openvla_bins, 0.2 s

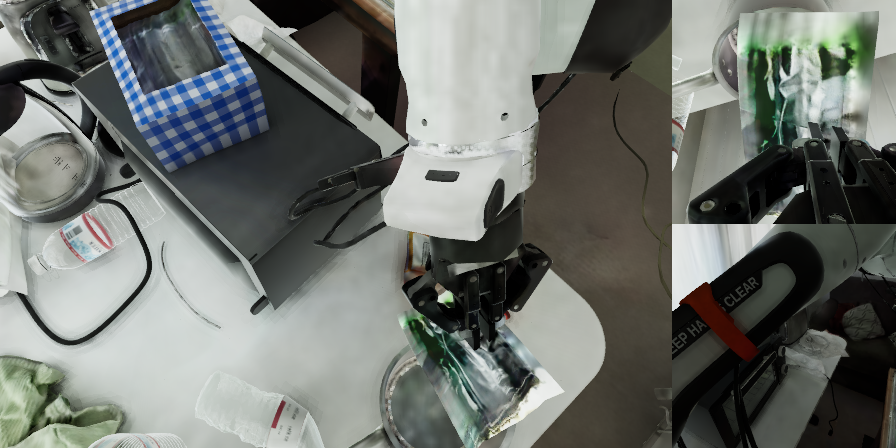R 136 109 411, 19 84 50, 96 -28 10, 11. Camera 610, -2 -45 -89

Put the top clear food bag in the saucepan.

130 136 130 127 130 131 1
